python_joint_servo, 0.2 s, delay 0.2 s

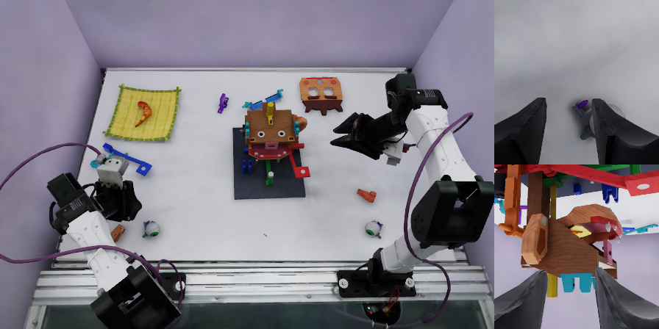R joints -2 92 85 -72 -29 109, 335 -204 204, 17 47 -86, -95 32 -1, 35. L joints 40 51 36 -49 41 41, 197 345 103, 66 -30 -69, -25 -95 18, 35. Camera -164 54 954, 49 -2 -87, -2 -100 1
right.servo_j([-0.040, 1.601, 1.486, -1.263, -0.503, 1.900])
right.gripper.move(0.035)
left.servo_j([0.695, 0.898, 0.625, -0.859, 0.720, 0.718])
left.gripper.move(0.035)

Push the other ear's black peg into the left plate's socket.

left.servo_j([1.206, 1.140, 0.652, -1.206, 0.823, 1.777])
left.gripper.move(0.034)
